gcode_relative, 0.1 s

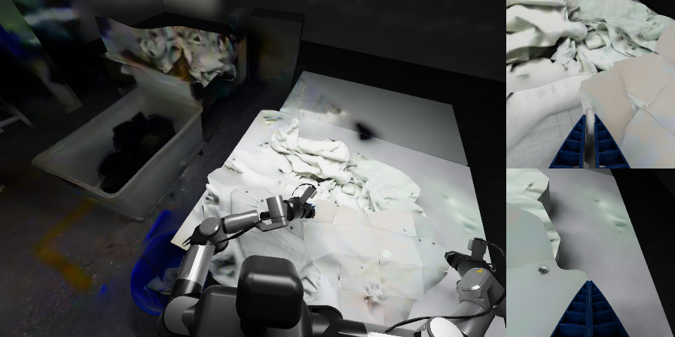R 327 -836 205, 64 -45 -62, -38 -89 25, 0. L 503 -246 188, 52 -66 -55, -70 -69 17, 9. Camera -41 16 1099, 63 3 -77, 9 -100 3

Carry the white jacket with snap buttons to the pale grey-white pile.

T2 G91 G1 X1.4 Y-2.2 Z-4.8 A0.0 B0.0 C0.0 S0.0
